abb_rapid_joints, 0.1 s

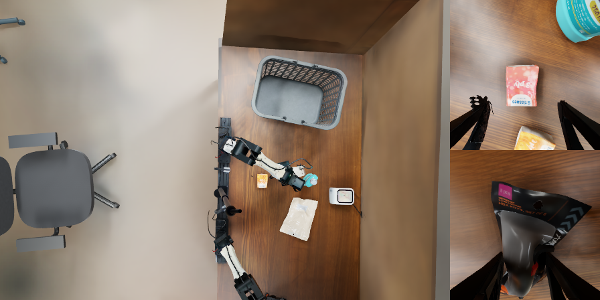R joints -54 127 91 -44 -10 -44, 291 -603 17, 24 -3 -97, -16 -99 0, 48. L joints -28 101 71 -49 -10 -43, 329 113 90, 24 8 -97, 28 -96 -1, 82. Camera -56 186 2009, 3 2 -100, 100 3 3
T_ROB_R: MoveAbsJ [-53.9,126.9,91.2,-44.3,-9.8,-44.2], vmax, fine, tool0;
T_ROB_R: g_MoveTo 47.6;
T_ROB_L: MoveAbsJ [-27.6,101.4,70.5,-49.5,-10.5,-43.0], vmax, fine, tool0;
T_ROB_L: g_MoveTo 82.1;

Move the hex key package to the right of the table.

T_ROB_R: MoveAbsJ [-53.8,127.4,91.7,-44.5,-10.3,-44.0], vmax, fine, tool0;
T_ROB_R: g_MoveTo 3.0;
T_ROB_L: g_MoveTo 81.6;
